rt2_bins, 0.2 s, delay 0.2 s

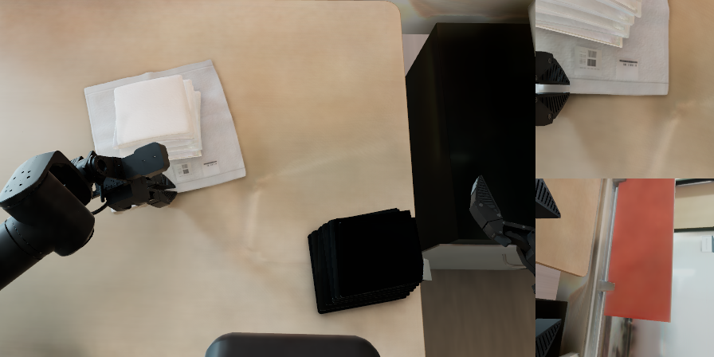R 379 -362 272, 94 21 -26, 22 -97 3, 108. L 393 223 29, 18 -31 -93, -95 -29 -8, 9. Camera 147 12 962, 28 0 -96, 1 -100 0

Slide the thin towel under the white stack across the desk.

0 128 128 128 128 128 128 0 112 127 128 126 129 124 255
